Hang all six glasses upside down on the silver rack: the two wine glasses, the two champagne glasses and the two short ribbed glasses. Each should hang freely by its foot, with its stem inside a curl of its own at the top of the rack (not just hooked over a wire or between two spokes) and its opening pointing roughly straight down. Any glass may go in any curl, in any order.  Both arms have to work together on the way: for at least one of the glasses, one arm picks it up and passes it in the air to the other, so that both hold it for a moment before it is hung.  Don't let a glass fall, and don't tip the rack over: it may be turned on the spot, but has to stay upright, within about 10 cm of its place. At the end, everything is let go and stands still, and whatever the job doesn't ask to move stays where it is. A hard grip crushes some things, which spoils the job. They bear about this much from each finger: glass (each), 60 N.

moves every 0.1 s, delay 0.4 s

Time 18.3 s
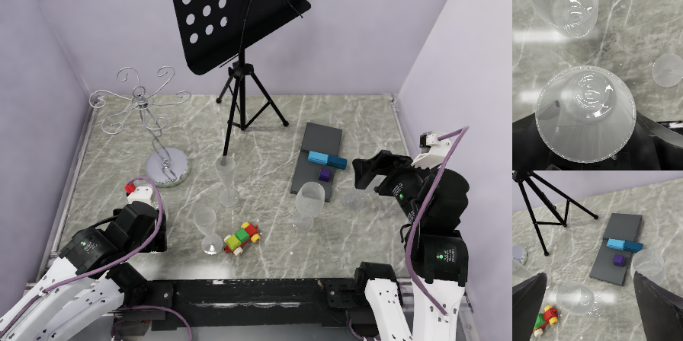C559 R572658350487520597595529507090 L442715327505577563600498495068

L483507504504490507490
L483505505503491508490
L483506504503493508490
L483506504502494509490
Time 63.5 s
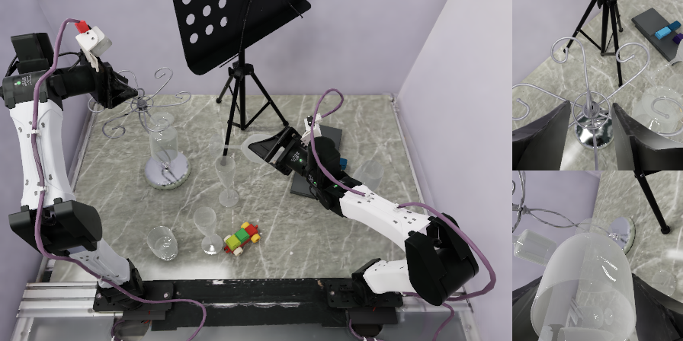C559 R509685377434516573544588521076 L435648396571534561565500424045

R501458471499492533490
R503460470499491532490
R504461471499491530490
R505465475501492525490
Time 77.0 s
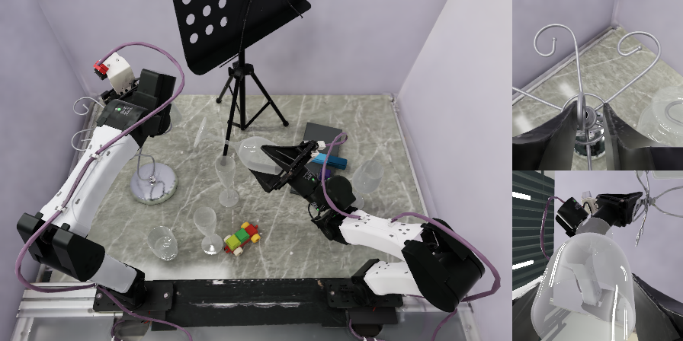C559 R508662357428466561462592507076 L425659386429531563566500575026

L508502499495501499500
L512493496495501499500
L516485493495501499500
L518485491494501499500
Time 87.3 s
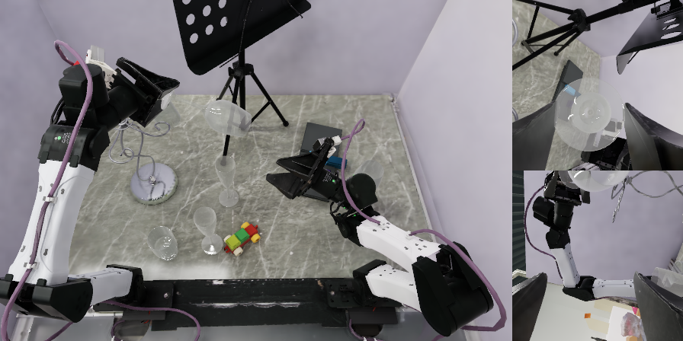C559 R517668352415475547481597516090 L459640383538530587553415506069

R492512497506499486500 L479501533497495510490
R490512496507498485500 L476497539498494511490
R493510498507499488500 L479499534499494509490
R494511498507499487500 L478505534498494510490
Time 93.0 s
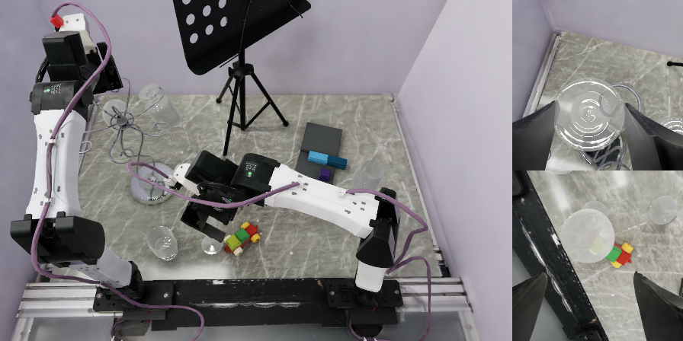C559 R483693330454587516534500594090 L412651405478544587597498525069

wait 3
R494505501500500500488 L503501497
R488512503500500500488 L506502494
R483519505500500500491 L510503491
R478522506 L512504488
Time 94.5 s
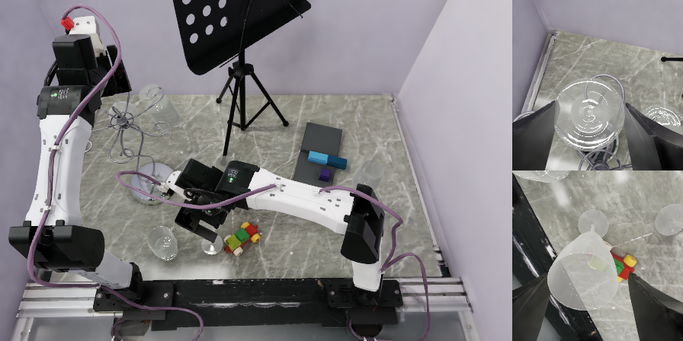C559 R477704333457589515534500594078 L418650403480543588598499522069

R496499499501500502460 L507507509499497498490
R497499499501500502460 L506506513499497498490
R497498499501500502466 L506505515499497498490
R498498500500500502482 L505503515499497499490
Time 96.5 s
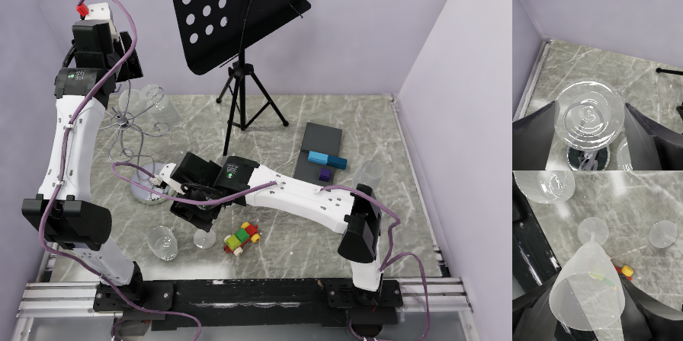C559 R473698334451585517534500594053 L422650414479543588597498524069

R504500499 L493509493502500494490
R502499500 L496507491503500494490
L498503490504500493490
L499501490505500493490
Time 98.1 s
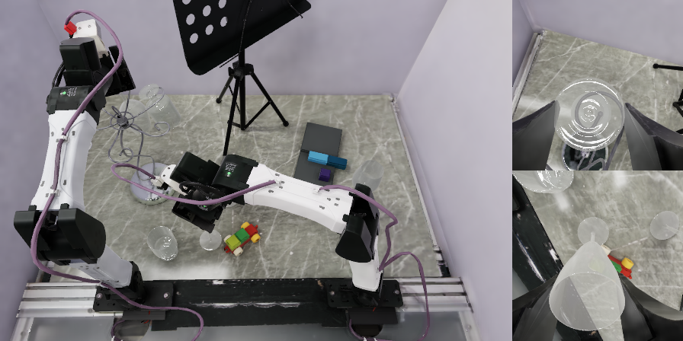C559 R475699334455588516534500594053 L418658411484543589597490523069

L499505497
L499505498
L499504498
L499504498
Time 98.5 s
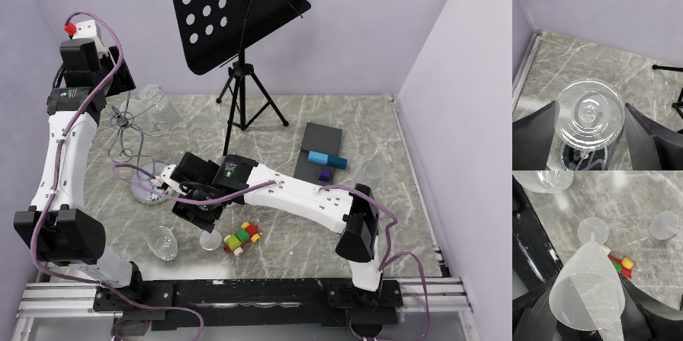C559 R475699334455588516534500594053 L418658411484542589597489523069

L499504498
L499504498
L499503498
L499503498
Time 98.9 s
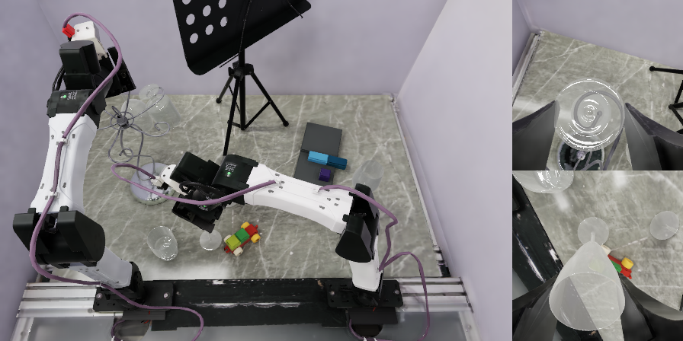C559 R475699334455588516534500594053 L418658410484542590596487523069

L500503499
L500503499
L500503499
L499503499
L500503499
L500503499
R500490500499504503490 L499503499499500501516
R500481500498507505490 L500503499499500501516
R498467504496512508490 L500503499499500501514
R497456508495515511490
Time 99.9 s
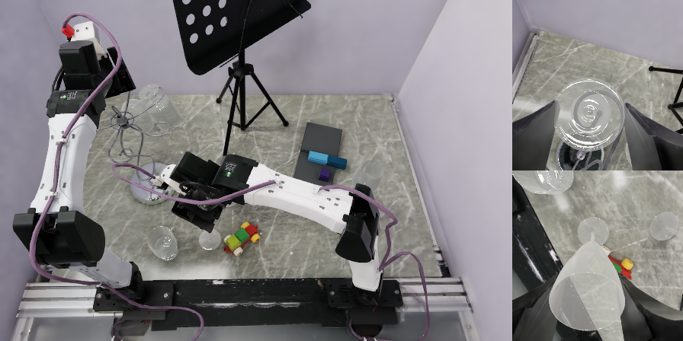C559 R475699334455588516534500594053 L418658410484542590596486523069

R500463507495513509490 L500498501
R499467510493515509490 L501487499
R498471511491517510490 L501476496
R491468511489518514490 L502464493502501499500
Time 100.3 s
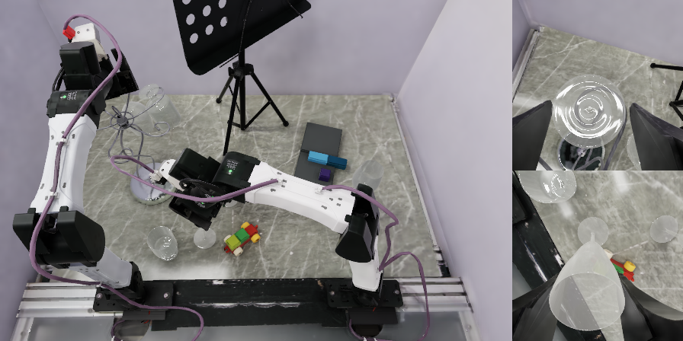C559 R472693334450585518538503592053 L418659410484544589596486524083

R485468510488518517490 L502453492503501498500
R481474507487517518490 L504459488503503492500
R476477506487517520490 L505475483500505485500
R475479503487515521490 L506490474497507480500
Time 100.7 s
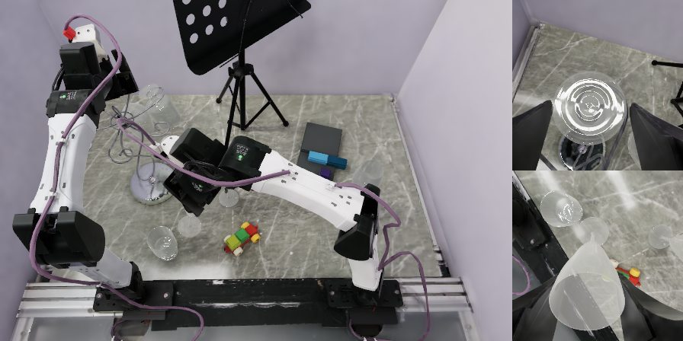C559 R469680338442578523550511586053 L418658408484545588596487524083

R475479503488514522490 L510489465497508476500
R480482502490511519490 L514481463500508478500
R485481501491510519490 L518474458503508479507
R487474500492509520490 L519473456504508479507
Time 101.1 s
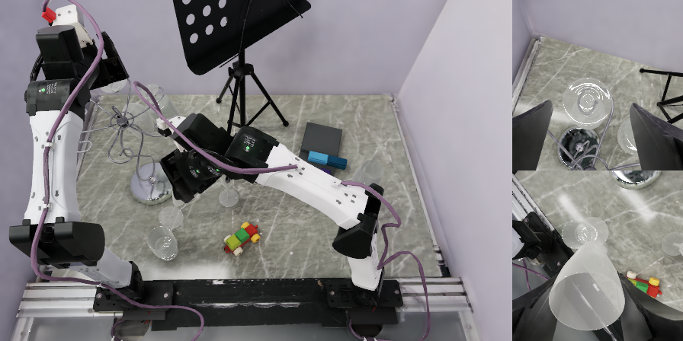C559 R465672341434570528561527575053 L417645404488541590596482521083

R489469499492509521490 L519477454503508479505
R493468498495506518490 L516485467501507483500
R495466498495506519490 L517492468499507483500
R496467497495506520490 L517497468498508482500
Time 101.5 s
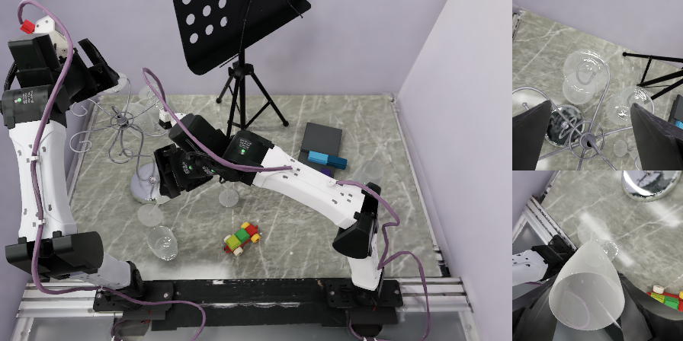C559 R458672342429564530565542564053 L418643393499545589592465518087

R496468497494507521490 L516498462497507480500
R497469497495505518490 L515497469498506483500
R496467498495505519490 L519493467499507482500
R497467498495505520490 L520494466499508481500
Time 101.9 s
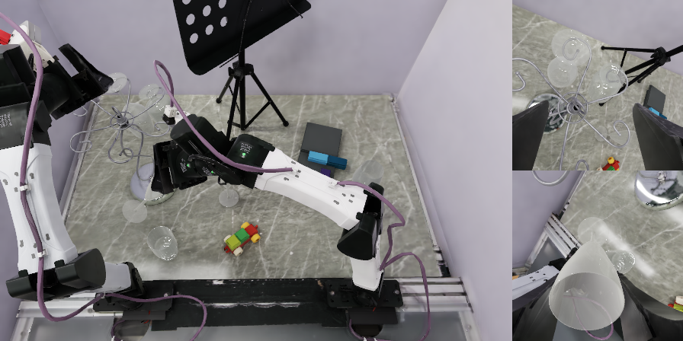C559 R454669343424556532563553556053 L420636381509541591587453513089

R498468498494506521490 L518497461498508479500
R500470497495504518490 L516499471498507482500
R500466499495504520490 L521497468498509481500
R501466500494504522490 L524496467499510478500
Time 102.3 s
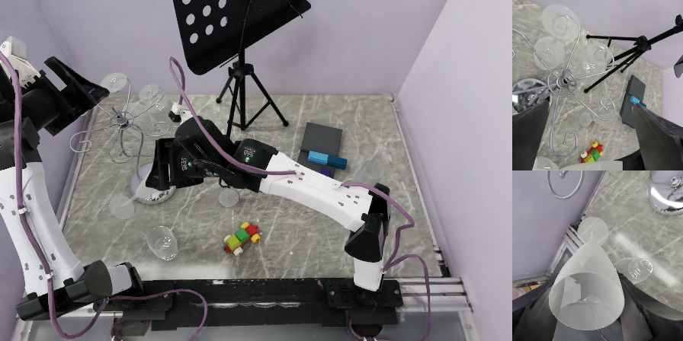C559 R452666343420549534560563549053 L422634370516539591581442510089

R503468500494504522490 L521497468498509477500
R504467503492505526490 L522497468499509475500
R505464505491505529490 L525496470500511473500
R508465508490505532490 L521498478500511474500
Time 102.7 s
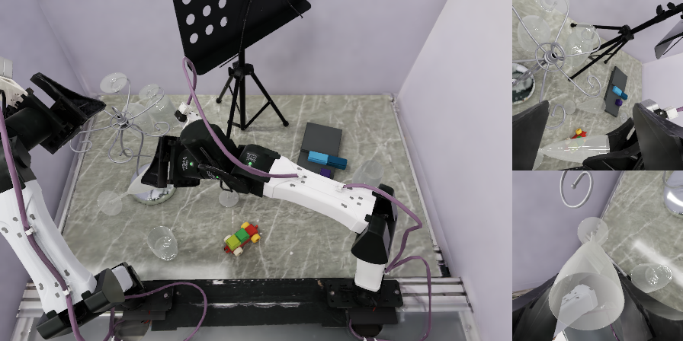C559 R451664343416541536554573542053 L425632359523536590573432508089

R509464510491504534490 L517498486501512476500
R512464511492504536490 L514497493501511483500
R514464511492505537490 L509496497501509488500
R521466511493506538490 L506496499501507492500
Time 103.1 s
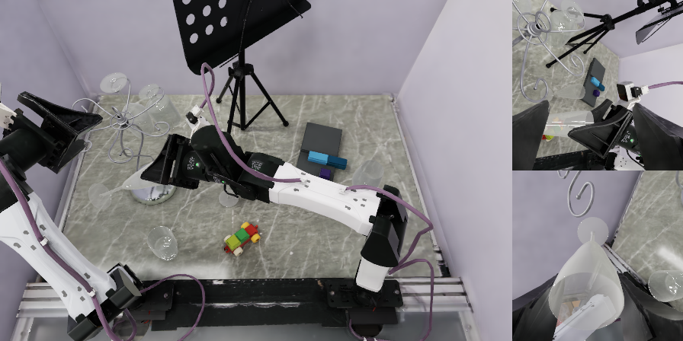C559 R451663345413531539544584532053 L428632349531531590559420507089

R527466512494507538490 L503496500501505494500
R539468512495507537490 L502496501501504495500
R546467512496507535490 L501496501501503495500
R547466510497506531490 L501497501501503496500
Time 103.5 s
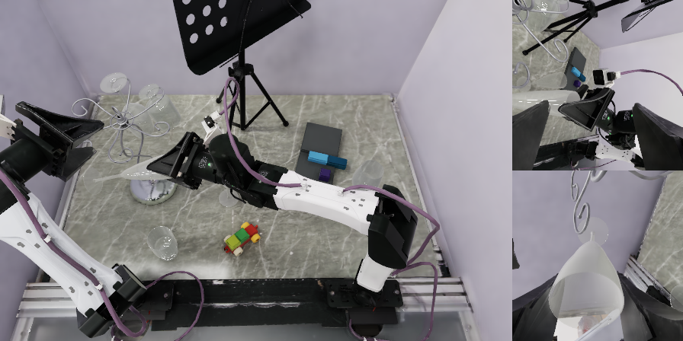C559 R452664350411514543525595520053 L431632346539526588549413504089

R544462502497502532490 L500498501501502497500
R539462494497499531490
R534462489498497529490
R530456486500495529490
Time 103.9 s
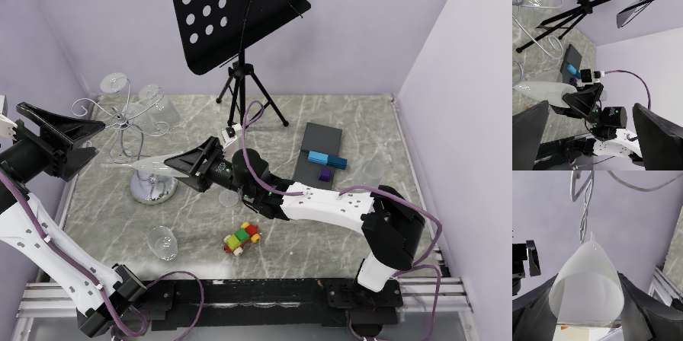C559 R460667354413498550503599510053 L433631346542524588547412502089

R527450485501494528490
R525447483502493527490
R524444483503493527490
R522442482505493526490
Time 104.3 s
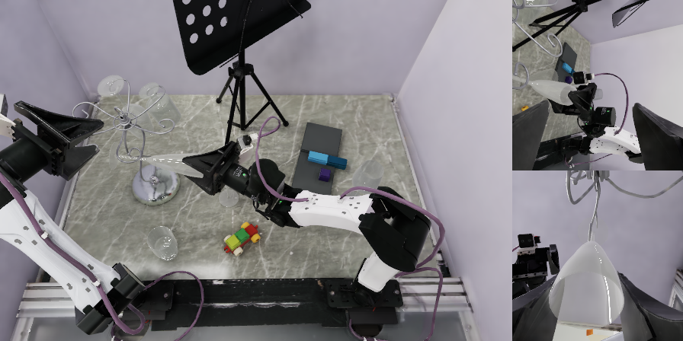C559 R467670355415489552488599501053 L432631346544522587544410500089

R521439480506493527490
R521437479506492528490
R521434477506491530490
R521435478507492528490
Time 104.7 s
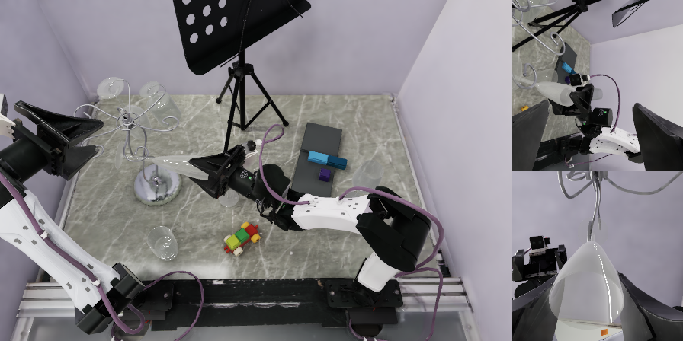C559 R470671355416487553483598496053 L432631346544522587544410500089

R520437479508492526490
R518448483508495521490
R513466486506496513490
R511475489504497509490
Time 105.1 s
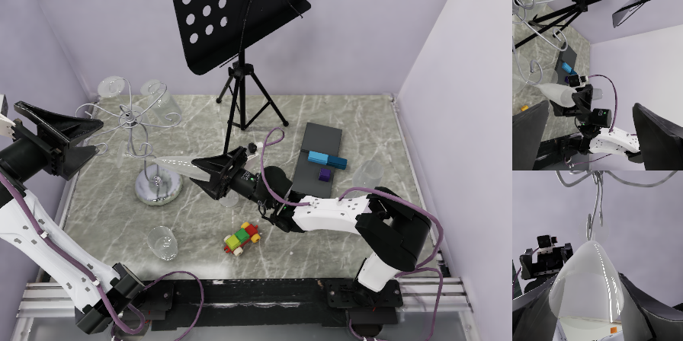C559 R471669354416483551476597492053 L432631346544522587544410501089

R509480490504497506490
R508484492503498505490
R506489493502498503490
R503497497
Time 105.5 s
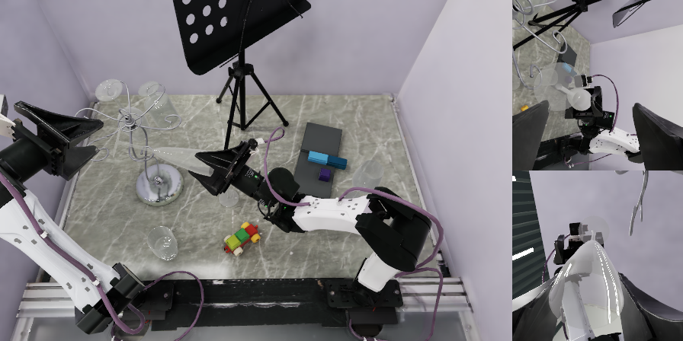C559 R474659351418468547461592495053 L432631346544522587544410501089

R500505500
R498508502
R498509502499501497490
R498508503
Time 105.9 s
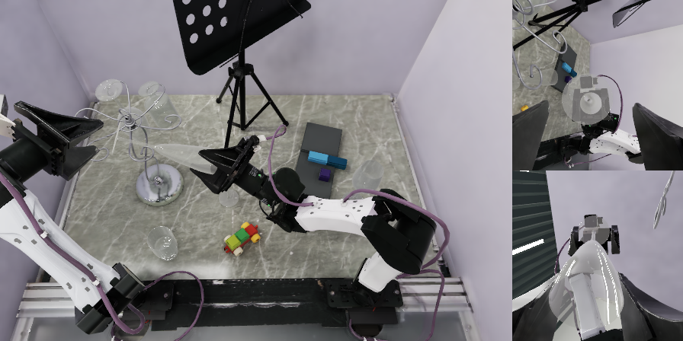C559 R476653349419460544455589497053 L432631346544522587544410501089

R498507503
R498505503
R498505503
R498505502
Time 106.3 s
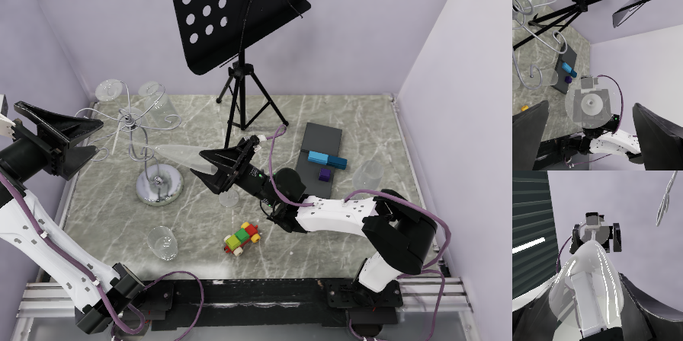C559 R476653348419460543455589497053 L432631346544522587544410501089

R499504502
R499503501
R499503501
hold
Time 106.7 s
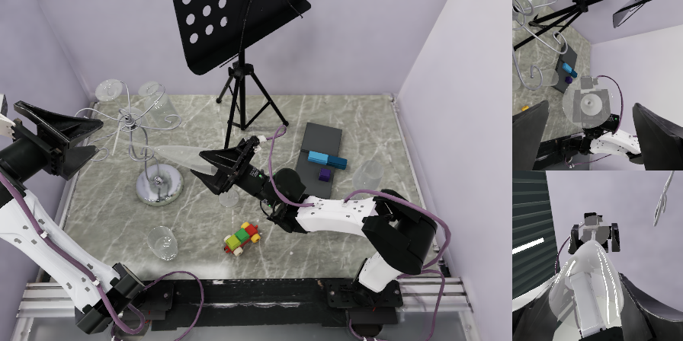C559 R476653349419461544455589496053 L432631346544522587544410501089

hold
hold
L505504502
L510509505500499499500
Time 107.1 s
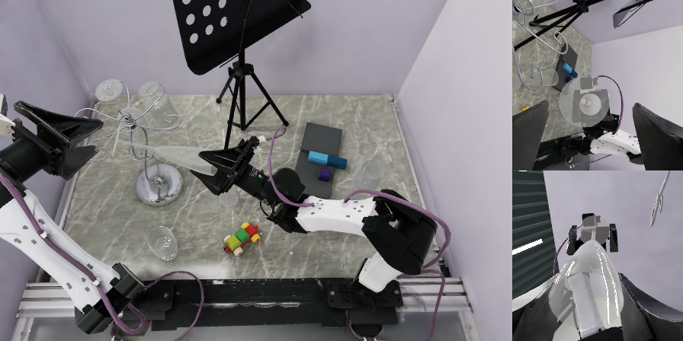C559 R476654349418462544456590496053 L432631346544523587544410501089

L513511507500498499500
L516505505502498500500
L511498506504497501500
L504496507503496500500
L503496508502497500500
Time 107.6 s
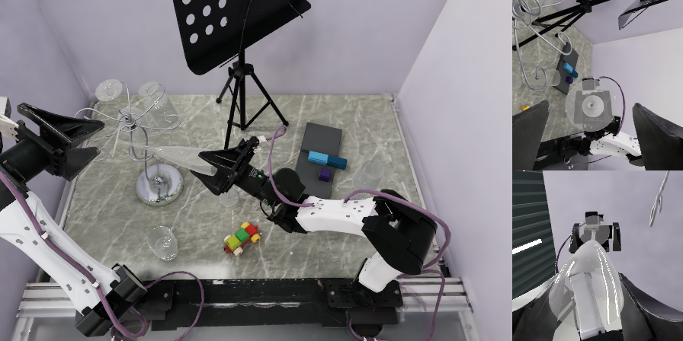C559 R476654349418462544457590496053 L432635347544524586543410503089

L502498509
L505499507
L507499506
L507499505
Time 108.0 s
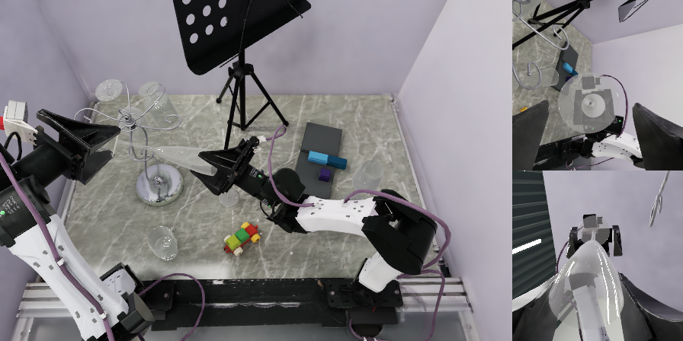C559 R476654349418462544457590497053 L438636347543522587544410501089

L505498504
L502496502
L500495501
L501496500
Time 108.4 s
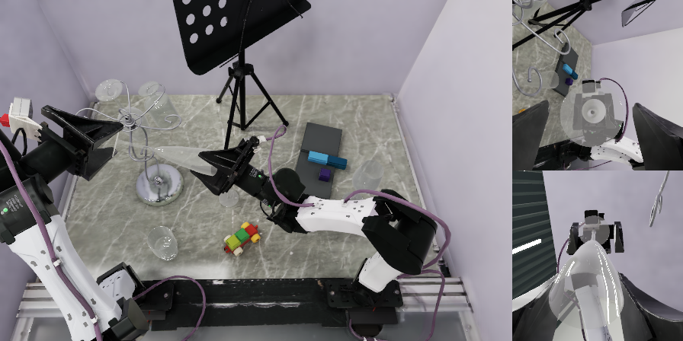C559 R476654349418462544457590497053 L438638350543523587543410502089

L502496499501499500460
L502496500501499500460
L502497500501500500467
L502497499501500500485
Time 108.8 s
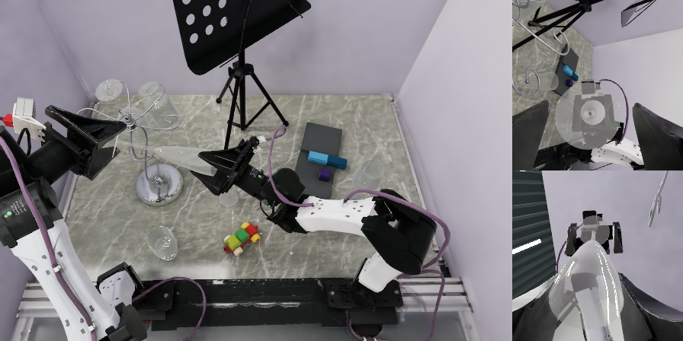C559 R476654349418463544457590496053 L439637350542522588544410502089

L501498499501500499485
L501498499501500499485
hold
hold
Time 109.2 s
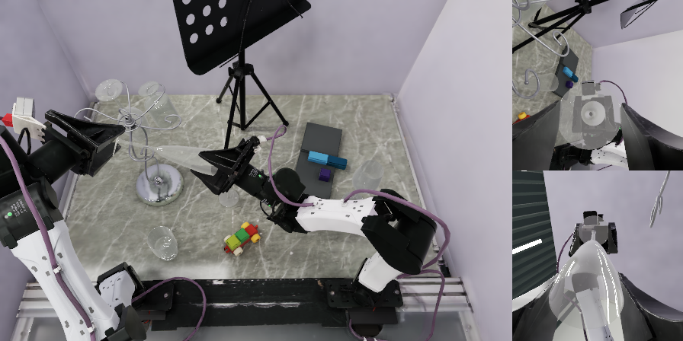C559 R476654349419462544456590497053 L439637351541522588544410502063

hold
hold
hold
hold
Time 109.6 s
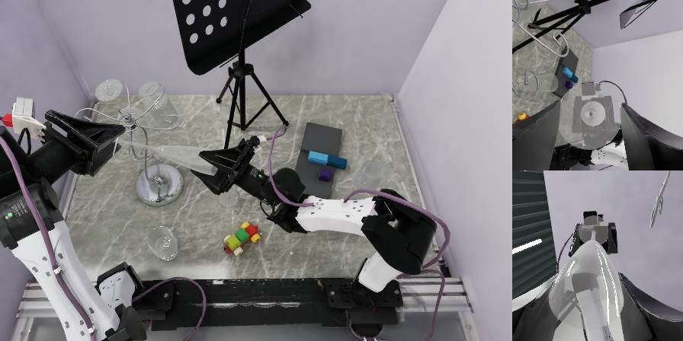C559 R476654349419462544456590497053 L439637350541522588544410501063

R499502500499499500538
R499503500499499500538
R499505500499500500534
R500507500
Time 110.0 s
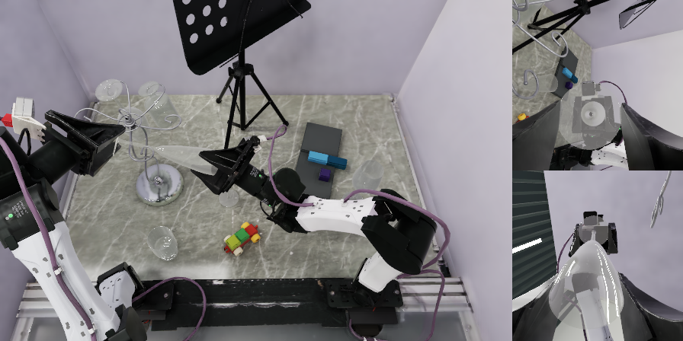C559 R476654349419462544456590498053 L439637350541521589544410501063

R511511500
R522513501
R534514500
R541514501
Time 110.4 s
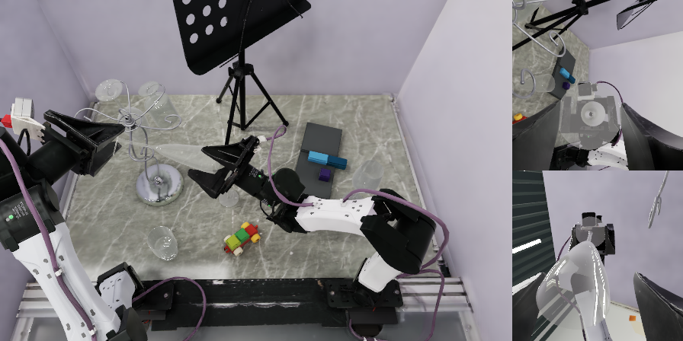C559 R476655349419462544457590497090 L440636350541521589542409501063

R541511499502499501500 L499500500499501503490
R538507497503497501500 L497500499498500507490
R521498492509495497500 L493502496498500513490
R509487488515492494500 L489504493498500520490
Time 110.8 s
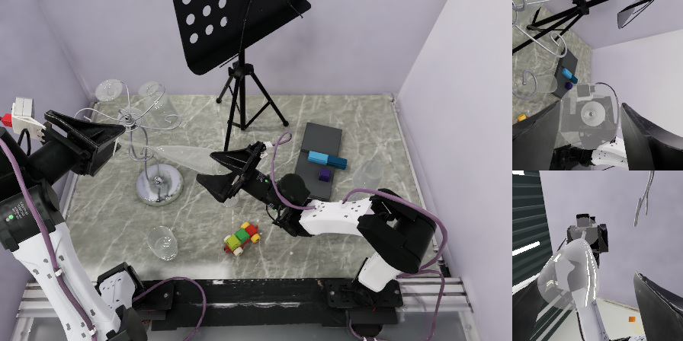C559 R481662350419464546458591496090 L440636350541521589545411500063

R496483480520490490500 L484512488498499526490
R489489477523490486500 L479519484497499530490
R484497475524491483500 L474525482496498532490
R482505473524491482500 L472528481496499533490
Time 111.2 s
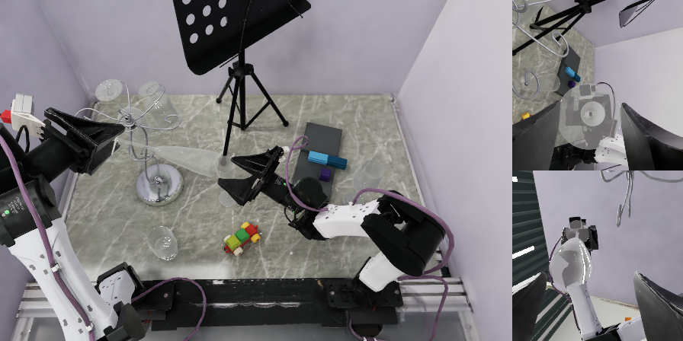C559 R490669352418469547462592495090 L439636350542523588547412501063

R480511470525491481500 L468528484495501533490
R479512467525490481500 L465528485495502533490
R480512468525490482500 L460523492496503532490
R483511471524491484500 L457520498496504530490
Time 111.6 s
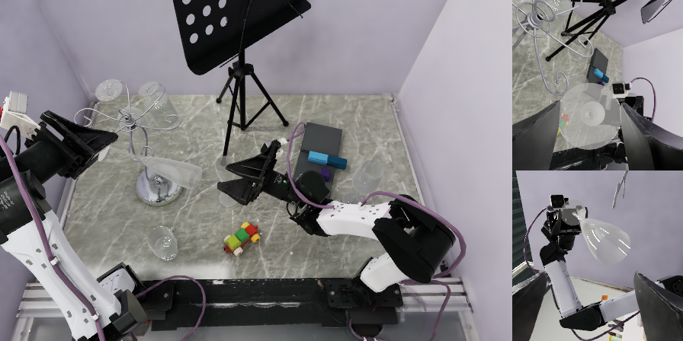C559 R488668347410473533474596508090 L433639347533532589567426502063

R487507477520493487500 L463514500497505526490
R489507479519494489500 L462509504498505525490
R489505480518494490500 L460506507499505524490
R489504480518493490500 L456504510499504524490
